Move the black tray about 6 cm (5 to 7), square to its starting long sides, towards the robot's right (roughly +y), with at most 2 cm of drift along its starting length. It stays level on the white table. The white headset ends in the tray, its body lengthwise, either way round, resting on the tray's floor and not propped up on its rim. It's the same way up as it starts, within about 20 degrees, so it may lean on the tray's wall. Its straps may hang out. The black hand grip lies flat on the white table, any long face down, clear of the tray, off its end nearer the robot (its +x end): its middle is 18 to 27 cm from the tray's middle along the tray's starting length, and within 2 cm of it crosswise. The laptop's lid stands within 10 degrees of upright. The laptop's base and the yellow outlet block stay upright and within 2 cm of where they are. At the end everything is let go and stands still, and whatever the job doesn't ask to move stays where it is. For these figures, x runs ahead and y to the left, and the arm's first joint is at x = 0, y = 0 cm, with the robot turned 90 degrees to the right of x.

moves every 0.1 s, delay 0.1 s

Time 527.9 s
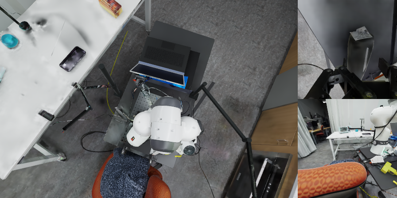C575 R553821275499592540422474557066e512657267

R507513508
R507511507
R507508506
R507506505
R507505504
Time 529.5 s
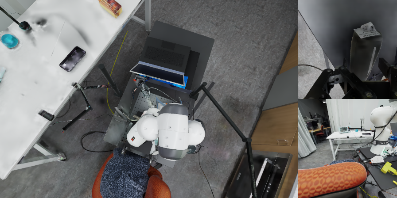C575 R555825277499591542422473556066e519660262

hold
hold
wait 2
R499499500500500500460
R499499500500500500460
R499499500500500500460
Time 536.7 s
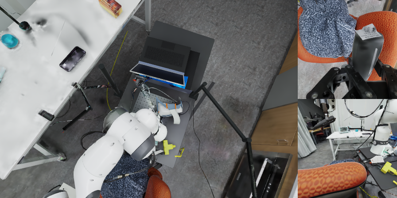C575 R424742169544589491587455480047e476656259

hold
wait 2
R490501502500503500490e498500499
R464508507502513501490e492503493
R425519517504528502490e481507484
R379533535507544503490e467513474
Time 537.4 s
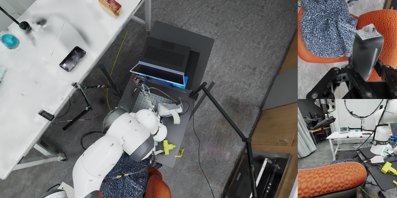C575 R420742170543590490586456473047e475656258

R399530530505536502490e471512476
R374540553507546503490e459519472
R350549583511559504490e446526472
R381539567509547504490e456523478
R363546609511556505490e442532481
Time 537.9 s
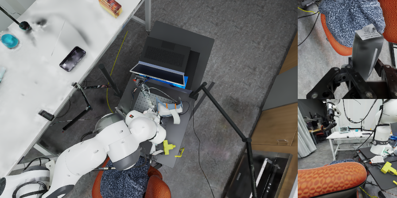C575 R375754191528593478557465425047e464661251

R408533575508539503490e458524487
R388540622512552506490e445534492
R420530588508538505490e459527495
R405537644513551507490e445538503
R433528606509537505490e458530503
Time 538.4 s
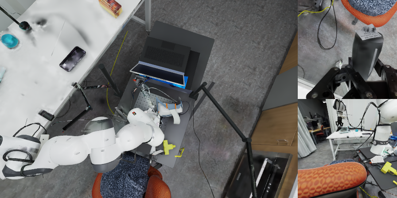C575 R336767231508597479505479402047e447670249

R426534659514549508490e447542513
R449526614510535506490e460533510
R450529660514545508490e452544520
R466522613510532506490e465534515
R470523651514539508490e459543526
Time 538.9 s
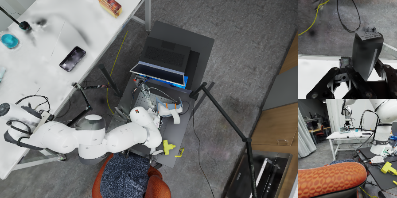C575 R315776284493600494454492412047e432681253

R480518606510528506490e470533519
R486518633513533508490e468540527
R495517641514534508490e469543532
R497514609512525507490e476534526
R502514598511522506490e479533526
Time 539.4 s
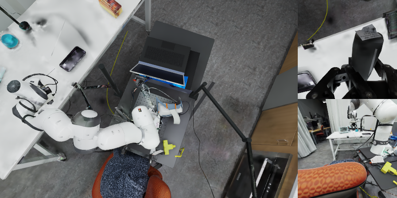C575 R311781332486598514421498438047e421692261

R500511568508516505490e485525519
R497507542505510504490e490518512
R496504523503505503490
R495503512502502502490
R496502508
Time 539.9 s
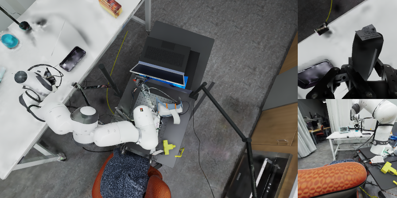C575 R312783352486596524412499452047e417699267

R498502508
R499503509
R500503508
R500503506
R500502504
